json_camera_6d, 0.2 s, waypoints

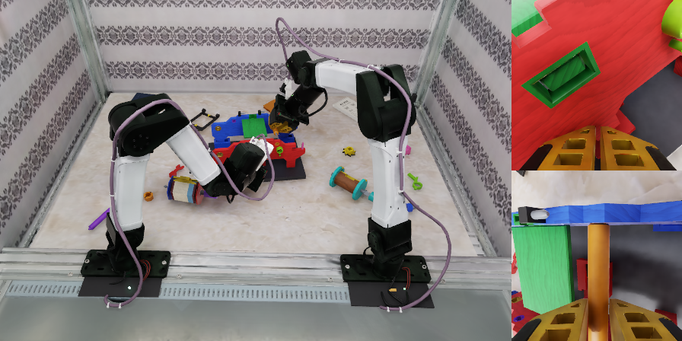R 58 -123 1148, -49 50 71, 87 30 39, 13. L -5 -15 1141, 27 -26 93, 85 52 -10, 0. Camera 820, 0 -73 -69
{"right": {"position": [0.058, -0.123, 1.148], "rotation": [0.024, -0.811, 0.584, 0.870, 0.304, 0.387], "gripper": 0.013}, "left": {"position": [-0.005, -0.015, 1.141], "rotation": [0.459, -0.812, -0.360, 0.847, 0.522, -0.099], "gripper": 0.000}}

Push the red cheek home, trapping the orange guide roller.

{"right": {"position": [0.057, -0.123, 1.150], "rotation": [0.001, -0.800, 0.600, 0.864, 0.302, 0.402], "gripper": 0.000}, "left": {"position": [-0.002, -0.022, 1.149], "rotation": [0.451, -0.812, -0.370, 0.844, 0.523, -0.121], "gripper": 0.000}}
